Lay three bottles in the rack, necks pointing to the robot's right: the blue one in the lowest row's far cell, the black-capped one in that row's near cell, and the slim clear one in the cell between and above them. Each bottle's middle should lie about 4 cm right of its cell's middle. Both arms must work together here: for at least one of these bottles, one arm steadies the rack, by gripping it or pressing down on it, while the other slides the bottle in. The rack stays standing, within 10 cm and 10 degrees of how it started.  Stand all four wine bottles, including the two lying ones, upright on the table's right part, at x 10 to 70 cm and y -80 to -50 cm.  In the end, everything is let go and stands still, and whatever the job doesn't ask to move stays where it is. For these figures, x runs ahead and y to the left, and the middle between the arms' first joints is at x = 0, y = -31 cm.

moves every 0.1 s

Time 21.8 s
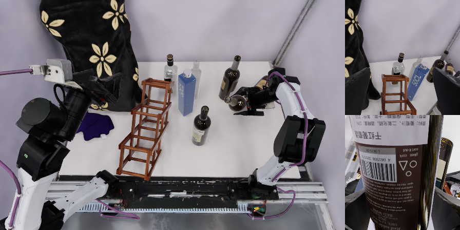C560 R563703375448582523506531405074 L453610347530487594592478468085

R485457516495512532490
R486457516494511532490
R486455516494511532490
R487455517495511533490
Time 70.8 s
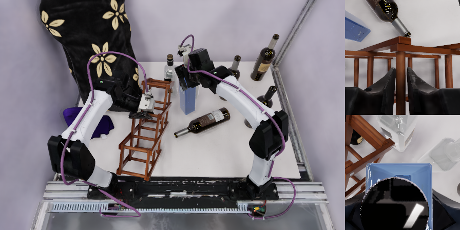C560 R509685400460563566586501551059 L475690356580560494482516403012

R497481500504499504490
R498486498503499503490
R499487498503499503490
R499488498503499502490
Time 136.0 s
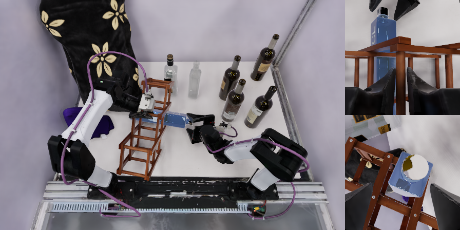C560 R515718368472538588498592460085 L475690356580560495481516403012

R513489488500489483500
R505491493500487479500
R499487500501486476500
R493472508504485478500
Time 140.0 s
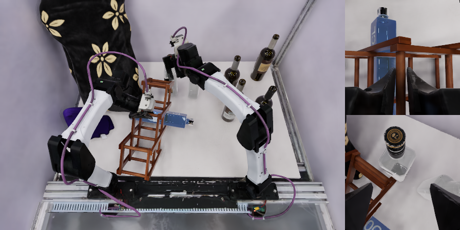C560 R500680414463550578590499543085 L475690356580560495481516403012

R492500506500498503500
R493500506500498503500
R496501503
R497498502
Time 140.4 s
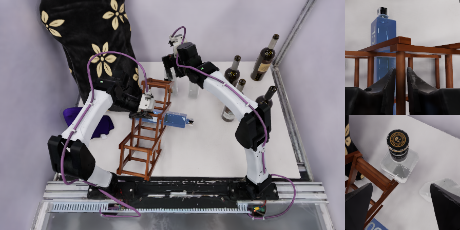C560 R499681415461551577589501545085 L475690356580560495481516403012

R498496502
R499496502
R499497501
R500498501
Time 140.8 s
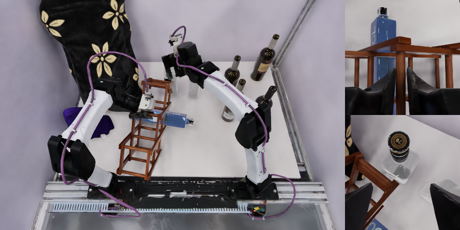C560 R498680415460550577589501545085 L475690356580560495481516403012

hold
hold
hold
hold
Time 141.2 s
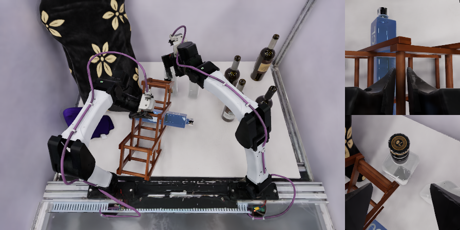C560 R498680415460549577589501545085 L475690356580560495481516403012

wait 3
R496506507
R492510515499500499500
R486516526
R483523533
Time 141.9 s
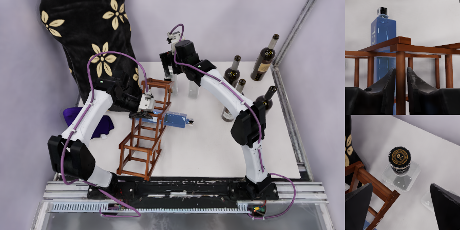C560 R495681421460548578589502545085 L475690356580560495481516403012

R486527530497500497500
R489527526496500497500
R492519519497500497500
R494512514498499498500
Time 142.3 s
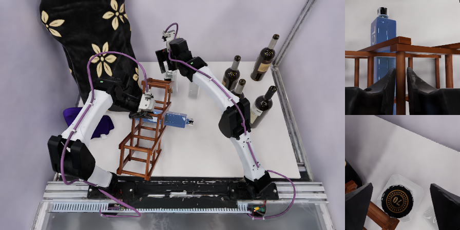C560 R490688432461547579590502544085 L475690356580560495481516403012

R498507505498499498500
R500505500498499498500
R502506496497499497500
R502505496498499497500
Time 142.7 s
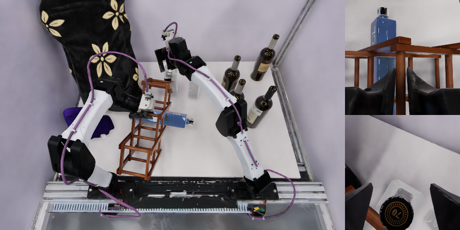C560 R489688433461547579590502544085 L475690356580560495481516403012

R501505496498499497500
R501505496498499497500
R501505497498499498460
R501504497499499498460
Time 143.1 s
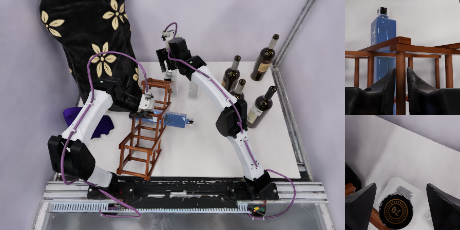C560 R490689432461549578590502544060 L475690356580560495481516403012

R500502499499499499460
R500502499500499499460
R499501499500499499460
R500501500500500500473
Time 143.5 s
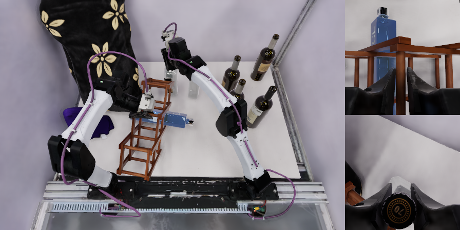C560 R490689432461549578589501545028 L475690356580560495481516403012

R500501500500500500473
R500502500500501500474
R510491500
R520481500
R527473499
R535465499
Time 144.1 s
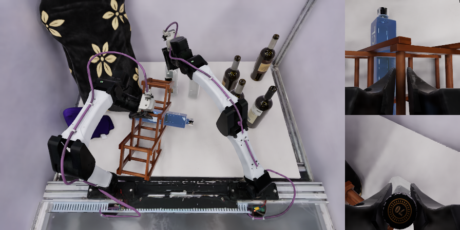C560 R492689433459550577589502546027 L475690356580560495481516403012

R531465497
R524466496
R515466495503500500490
R507465495505499502490
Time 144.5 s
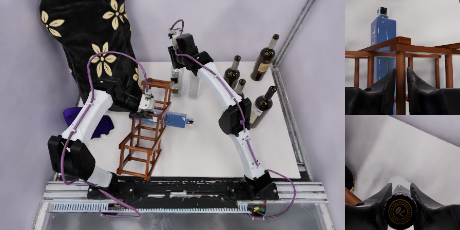C560 R498689433462555575590502544027 L475690356580560495481516403012

R504464496506499502490
R503464498507500503490
R503465499507500503490
R502466499507500504490
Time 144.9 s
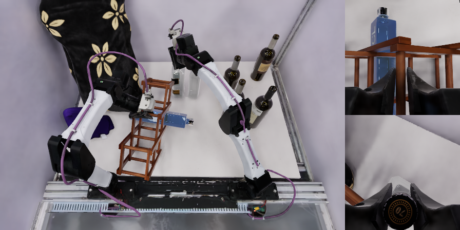C560 R499689431463556574589501545027 L475690356580560495481516403012

R501466500507500504490
R500467502507500505490
R499472504507500505490
R498481505506500504490
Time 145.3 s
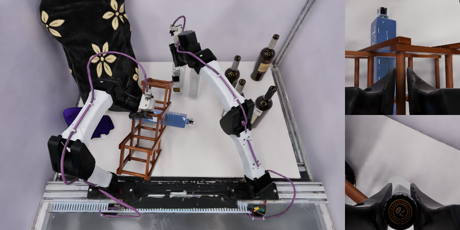C560 R500682431462553576589501545027 L475690356580560495481516403012

R497490504504500502490
R496499505
R496506505
R496508503
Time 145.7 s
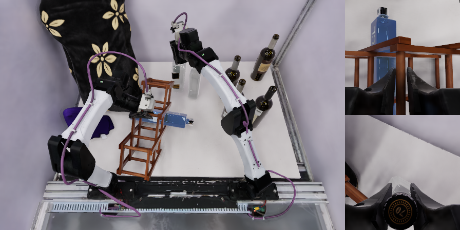C560 R500678431461550577590501545027 L475690356580560495481516403012

R497508503
R497509502
R498510502
R498510501
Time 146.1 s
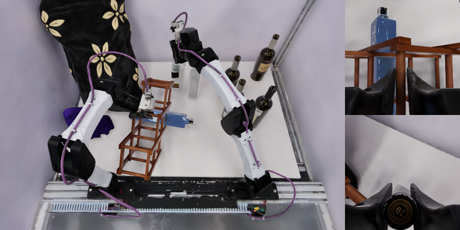C560 R500678432460548578589501545027 L475690356580560495481516403012

R498510501
R498499508502501504490
R499488515505501509490
R505472524510503515490
R512460531512504520490
R522450530513506524490
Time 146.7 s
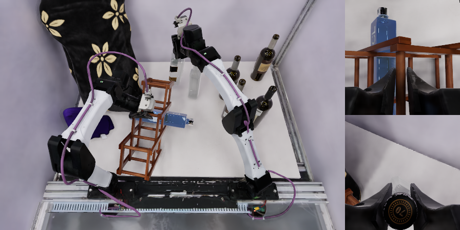C560 R501672438457538582590506544027 L475690356580560495481516403012

R527440524512506527490
R528432510510506529490
R527419493509504531490
R515420485509502526490
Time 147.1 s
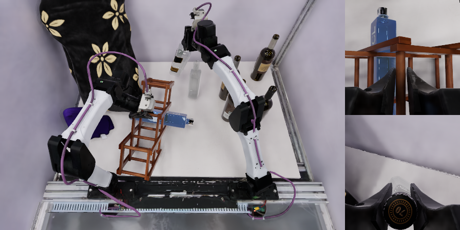C560 R511666445459529587591521536027 L475690356580560495481516403012

R505426483510500521490
R506424477509500523490
R512429469505500526490
R521433458500500529490
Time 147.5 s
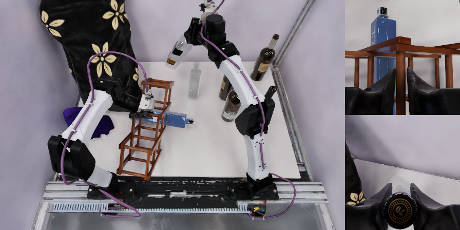C560 R513653440457519588588533535027 L475690356580560495481516403012

R519440465501500524490
R522435462502501526490
R521441461502501525490
R521454456498500525490
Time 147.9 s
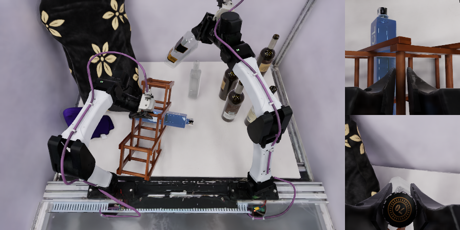C560 R521641430457514589582548532027 L475690356580560495481516403012

R520461458497499522490
R520465459497499521490
R522471458496499521490
R521479460496500520490
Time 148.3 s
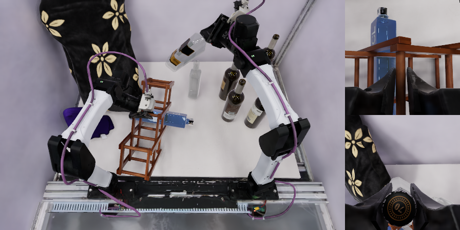C560 R528635419457513589576559528027 L475690356580560495481516403012

R522485459495500519490
R521489459495500519490
R519491462495499518490
R518497461495499518490
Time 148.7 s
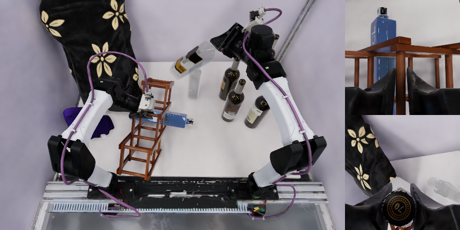C560 R536636407458514590570567523027 L475690356580560495481516403012

R517501462494500518490
R514507463494500517490
R510512464493500517490
R508516465493500517490
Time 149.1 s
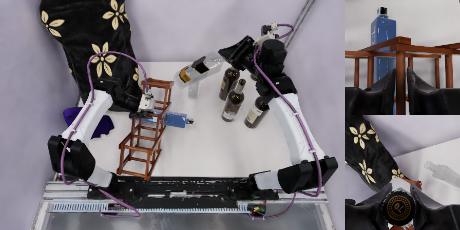C560 R542640396459515590565574518027 L475690356580560495481516403012

R506517468493500517490
R503521469493500517490
R501523470493500517490
R500523473493500517490
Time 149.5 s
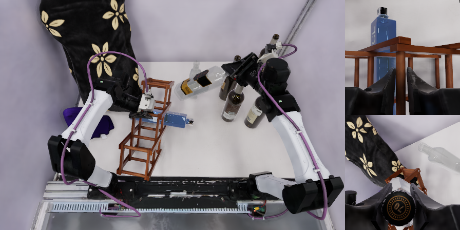C560 R545649385459517590560579512027 L475690356580560495481516403012

R498526473492500517490
R497527474492501518490
R496527476492501517490
R495529476492501517490
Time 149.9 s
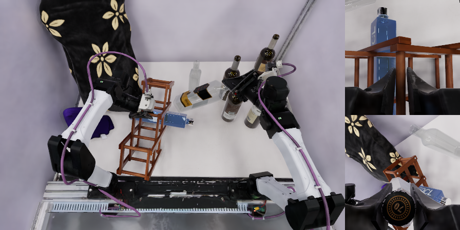C560 R546659376459519589554584507027 L475690356580560495481516403012

R493530476492501517490
R492530478492501517490
R491532478491501517490
R490532479491501518490
